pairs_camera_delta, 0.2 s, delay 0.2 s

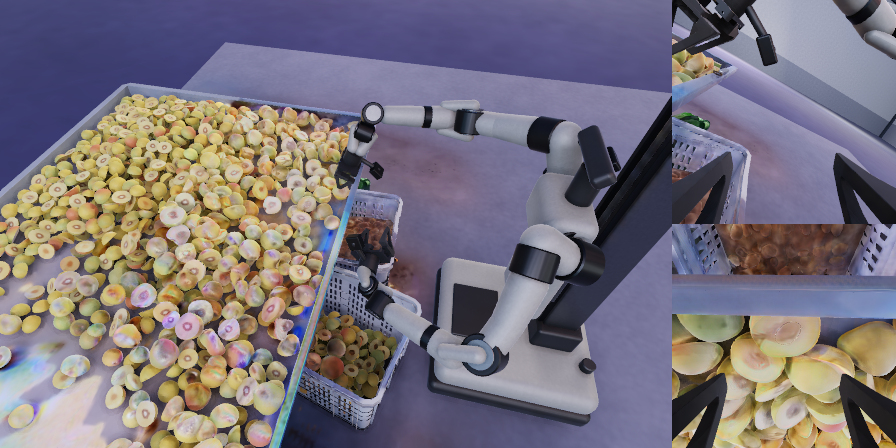R 23 -153 1379, -29 55 79, -25 75 -61, 76. L 122 22 1231, 27 -83 49, 81 -8 -58, 69. Camera 1399, 1 -68 -74

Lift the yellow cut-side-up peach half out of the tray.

R: position x=-6 y=+24 z=+24 rotation rx=+3.6 ry=+2.0 rz=-1.9 grip=+1 | L: grip=+1
